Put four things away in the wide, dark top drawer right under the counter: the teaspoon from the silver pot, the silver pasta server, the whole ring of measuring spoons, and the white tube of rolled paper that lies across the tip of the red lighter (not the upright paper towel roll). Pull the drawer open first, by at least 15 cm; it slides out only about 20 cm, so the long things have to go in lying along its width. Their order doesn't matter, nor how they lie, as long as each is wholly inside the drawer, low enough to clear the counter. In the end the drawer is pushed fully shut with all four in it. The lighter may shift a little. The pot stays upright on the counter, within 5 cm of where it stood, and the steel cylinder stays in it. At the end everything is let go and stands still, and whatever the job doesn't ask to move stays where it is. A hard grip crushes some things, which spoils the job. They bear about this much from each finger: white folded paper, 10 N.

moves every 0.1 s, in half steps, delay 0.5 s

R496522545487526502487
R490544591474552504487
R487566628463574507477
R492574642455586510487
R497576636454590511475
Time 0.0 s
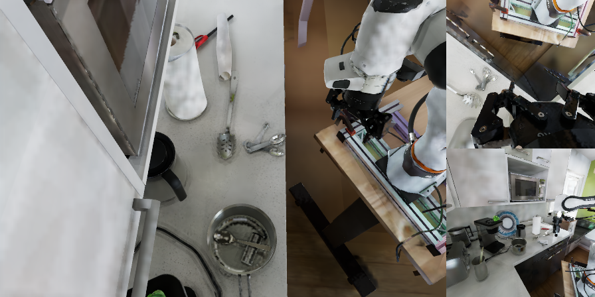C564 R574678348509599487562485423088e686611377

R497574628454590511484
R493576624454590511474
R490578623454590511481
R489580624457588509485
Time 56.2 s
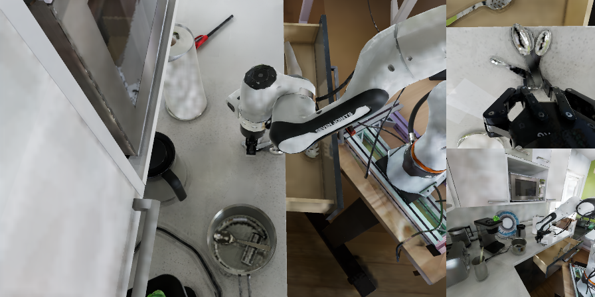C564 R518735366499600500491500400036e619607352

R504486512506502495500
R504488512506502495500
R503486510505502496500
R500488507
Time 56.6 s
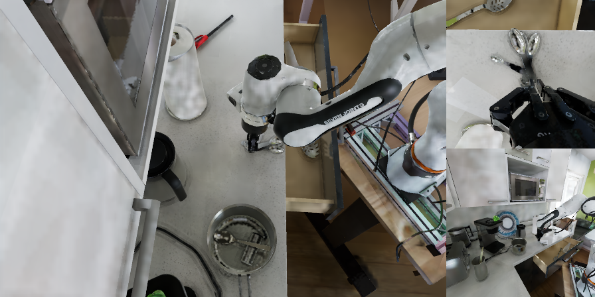C564 R519728364498600497492497400007e623605354

R498490504
R500496503
hold
hold
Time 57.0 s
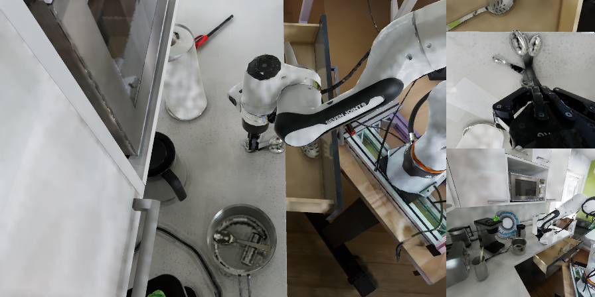C564 R519727365500600499492499400000e624605354

hold
hold
R500508500500500500540
R498512501500500500540
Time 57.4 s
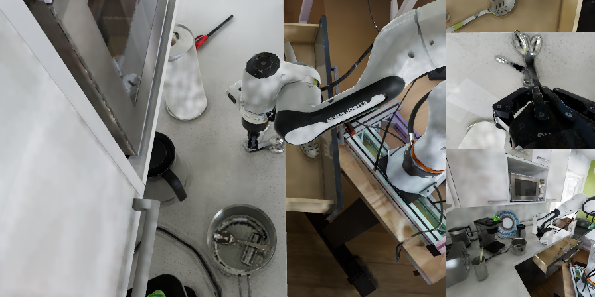C564 R519725366500600500491500400000e624604354

R498518501500498500540
R498524504500498500540
R496528505500498500536
R495530506500498500527
R494532505498498501518
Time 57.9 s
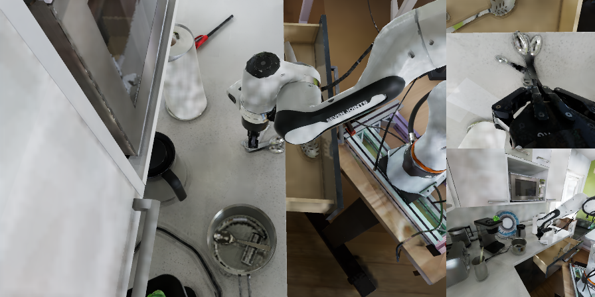C564 R519725366500600500491500400008e624604354

R491532504500498503509
R490530503
R488532501
R490532500496496505500
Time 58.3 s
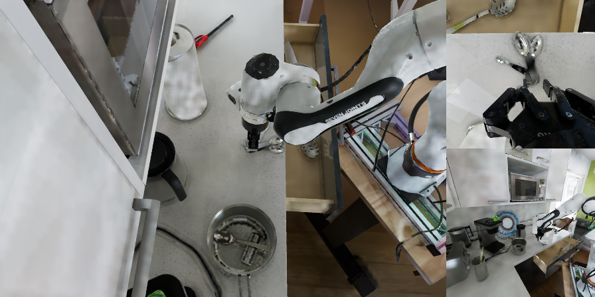C564 R520727366501600500491501400044e624605354

R492532499496496505500
R492532499496498505500
R492534499496498505500
R490532497496498505500
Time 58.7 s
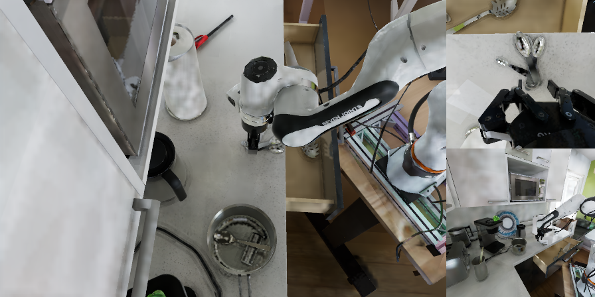C564 R520729367502600501491501400058e622605353

R490530497495498504500
R492530496495498504500
R490528497496496505500
R490528497496496505500
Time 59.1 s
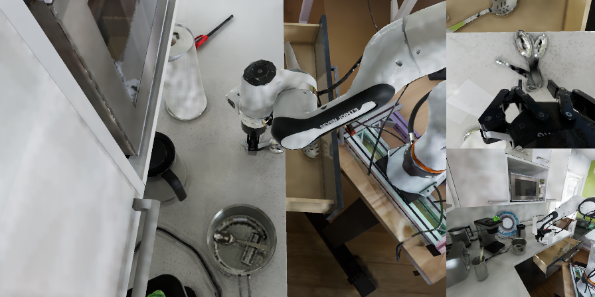C564 R520732367502600502491502400058e620606353

R490528497496498505500
R492528496496498505500
R492528496496498505500
R492530496496498505500
